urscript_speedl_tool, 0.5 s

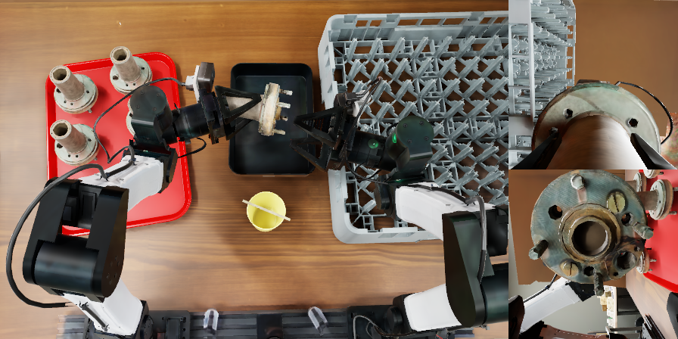R 80 699 286, -97 1 25, 1 100 -3, 95. L 0 698 340, 96 2 29, 1 -100 4, 46. Camera 909, 0 95 30, 100 0 0

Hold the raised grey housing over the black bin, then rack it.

speedl(in_tool([-0.019, -0.005, 0.036, 0.00, 0.00, -0.02]), a=5) # right
rq_move(0) # right
speedl(in_tool([-0.018, 0.001, 0.023, 0.00, -0.03, 0.00]), a=5) # left
rq_move(255) # left
